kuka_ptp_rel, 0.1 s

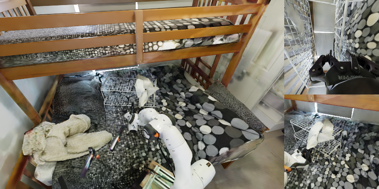R joints 69 56 -1 -85 -143 125 66, 766 -409 149, 63 -78 -3, -3 2 -100, 60. Camera 73 351 1192, 45 -60 -66, -81 -59 -2

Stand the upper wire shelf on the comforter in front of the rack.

PTP_REL {A1 -0.01, A2 -0.02, A3 -0.02, A4 -0.06, A5 -0.04, A6 -0.02, A7 0.06}
GRIP(60.2)
